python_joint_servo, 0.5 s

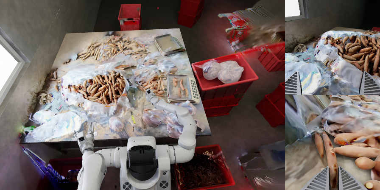R joints 13 -24 -102 -60 81 -8 -22, 769 -66 24, 78 20 -60, 39 -90 21, 16. L joints 151 3 -34 -174 -44 4 25, 273 440 325, 84 40 -37, 44 -90 0, 119. Camera -169 -12 1364, 56 0 -83, -4 -100 -3
right.servo_j([0.233, -0.414, -1.789, -1.046, 1.410, -0.134, -0.391])
right.gripper.move(0.016)
left.servo_j([2.635, 0.054, -0.599, -3.034, -0.765, 0.063, 0.429])
left.gripper.move(0.119)

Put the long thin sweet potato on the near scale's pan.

right.servo_j([0.273, -0.543, -1.754, -1.358, 1.493, -0.195, -0.652])
right.gripper.move(0.000)
